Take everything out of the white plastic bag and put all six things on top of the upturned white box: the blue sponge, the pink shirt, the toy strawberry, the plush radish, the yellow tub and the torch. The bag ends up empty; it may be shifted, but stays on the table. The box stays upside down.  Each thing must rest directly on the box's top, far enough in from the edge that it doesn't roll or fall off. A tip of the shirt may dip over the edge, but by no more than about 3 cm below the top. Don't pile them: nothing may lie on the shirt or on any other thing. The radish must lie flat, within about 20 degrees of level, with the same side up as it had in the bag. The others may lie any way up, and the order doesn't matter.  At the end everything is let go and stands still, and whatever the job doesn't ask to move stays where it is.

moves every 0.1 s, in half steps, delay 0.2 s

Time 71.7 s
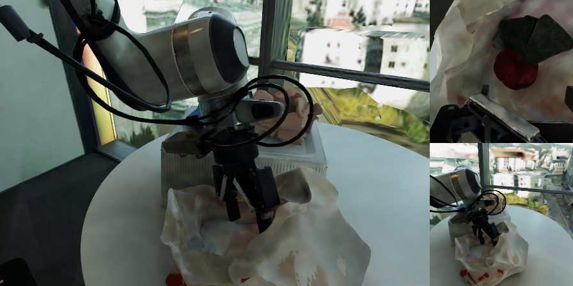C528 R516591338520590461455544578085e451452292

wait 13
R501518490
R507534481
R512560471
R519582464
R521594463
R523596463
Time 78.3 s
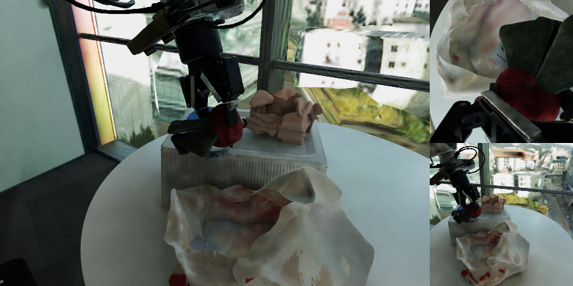C528 R500556372527591469438541567069e441448290

R476518648496464497490
R484534633497472495490
R492546618497480495490
R504560585495488495490
R516568563495494495490
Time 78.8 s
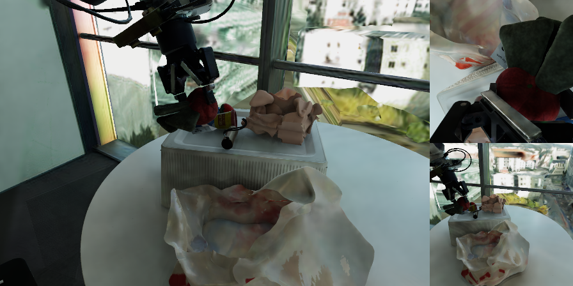C528 R492558393532591475427541556069e442454301

R523566539497498495490
R525560526
R524540519501500494516
R522526517501500494516
R522516517503500494516
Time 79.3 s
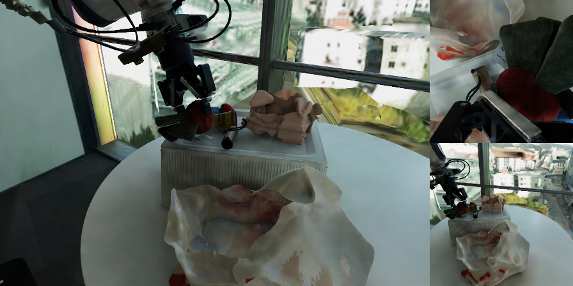C528 R492568399531591472426542552072e444461309

R522512517503500494510
R522512515503500494500
R520514513503500494500
R517516510
R511514510
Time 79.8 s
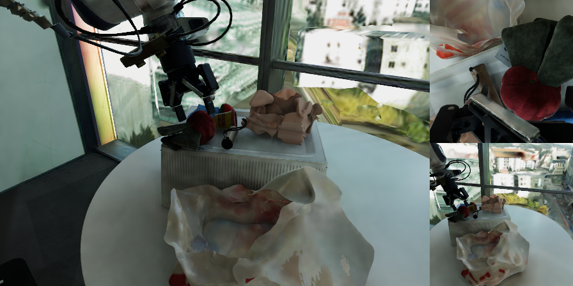C528 R494568400533590473426543552085e445462310

R507508507
R503502505
hold
R498496500
R498496498
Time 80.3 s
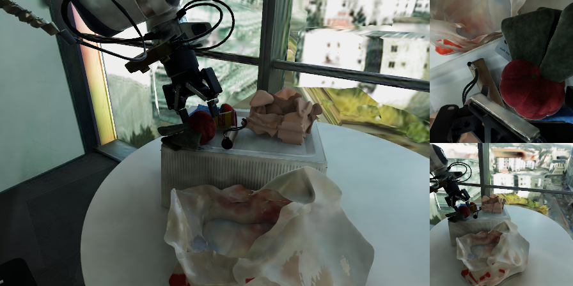C528 R495570401534590473427543553085e445463311

R498498498
R499498496
R499498496
R499498496
R499498496
R499498496
R499498496
R499498496
R499498496
R499498496
R499498496
R497500495
R497500495
R497500495
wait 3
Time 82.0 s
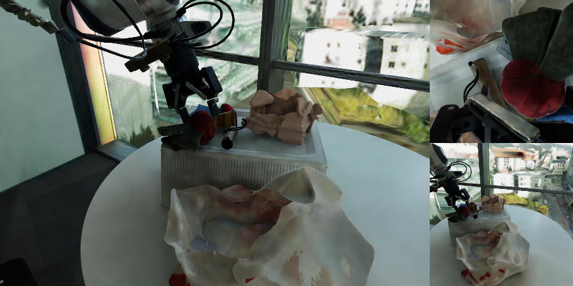C528 R495570401534590473427543553085e445463311

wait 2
R491480509
R484460514
R471420508
R460386501
R458372466
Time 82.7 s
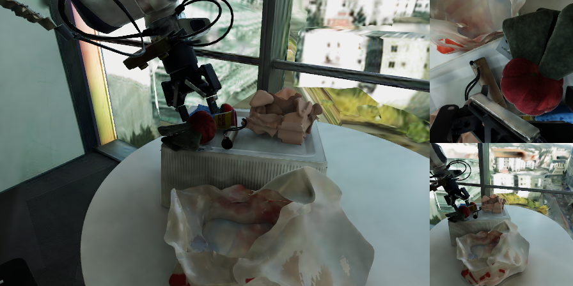C528 R493564401535590475427543553085e443459308

R460372436
R468398425
R474424422495498503500
R480460443495498505500
R485486462495498505500
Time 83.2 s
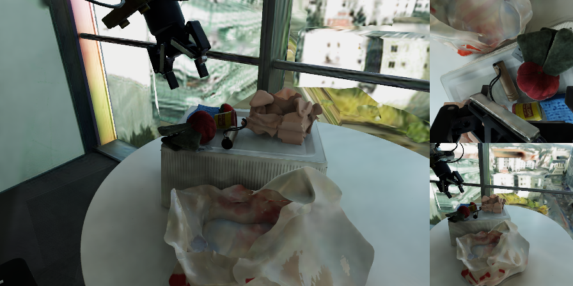C528 R488543394536590475428544554085e439452299

R491500479495500505500
R493506489495500505500
R495506493495500505500
R496502497497500506500
hold
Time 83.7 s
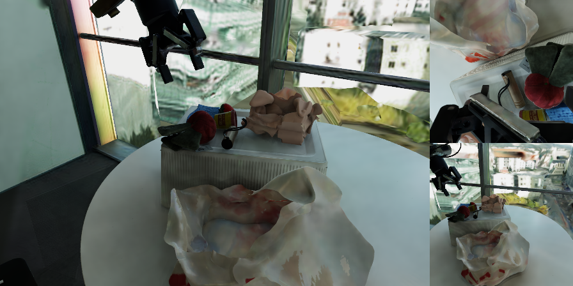C528 R487542390536590475428544554085e437449294

hold
hold
R499498504
R499496504
R499496506
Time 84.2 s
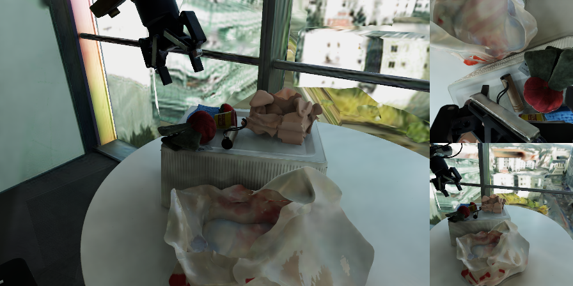C528 R487543389534590474427543553085e437449294

R499498506
R499500504
hold
R502504502
R502504502
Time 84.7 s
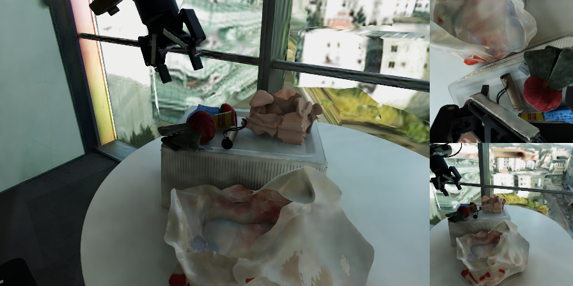C528 R487542390534590474427543553085e437449294

R502504502
hold
hold
hold
hold
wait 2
